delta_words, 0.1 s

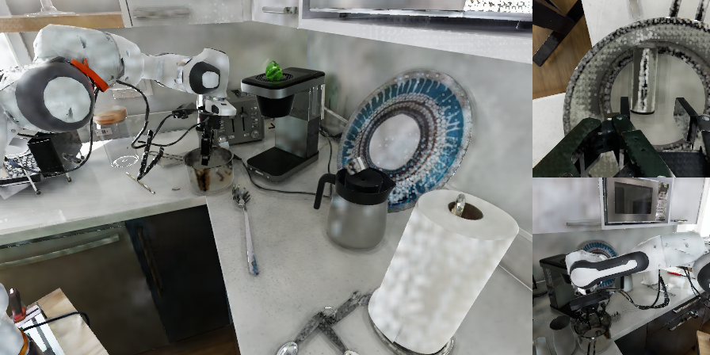R -218 451 855, -19 97 -17, -6 16 99, 46. Camera 548, -1 52 85, 100 3 0

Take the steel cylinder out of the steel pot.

R left 2 down 11 near 2 tipaway 0
